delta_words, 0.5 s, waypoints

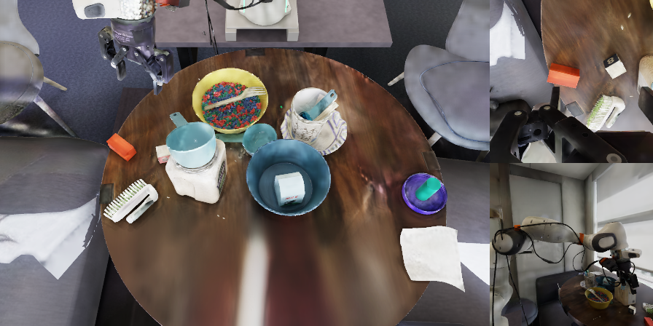R -211 624 491, -13 97 -19, 91 4 -41, 79. Camera 798, 0 89 45, 100 0 0

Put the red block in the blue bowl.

R left 58 down 86 near 33 tipnear 3 cw 10 tipright 1 close 1
